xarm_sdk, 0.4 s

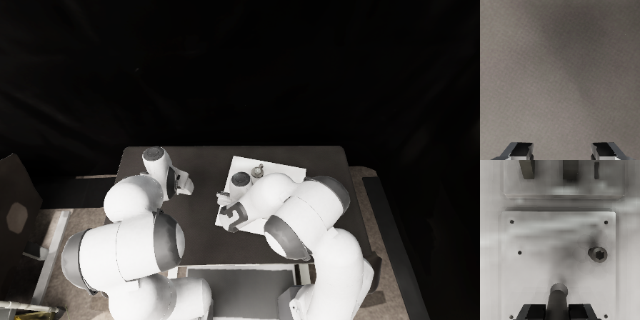R 387 22 58, 1 -1 -100, -24 -97 1, 15. L 423 311 180, 0 0 -100, -24 -97 0, 39. Camera -81 49 1200, 54 -2 -84, -3 -100 1
right.set_servo_cartesian([386.7, 21.7, 58.1, 179.7, -0.5, -13.9])
right.set_gripper_position(164)
left.set_servo_cartesian([423.3, 310.8, 180.5, -179.9, -0.2, -14.1])
left.set_gripper_position(427)

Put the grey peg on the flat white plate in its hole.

right.set_servo_cartesian([386.8, 19.5, 58.1, 180.0, -0.3, -13.9])
right.set_gripper_position(0)
left.set_servo_cartesian([423.2, 310.9, 180.4, -179.9, -0.2, -14.1])
left.set_gripper_position(433)
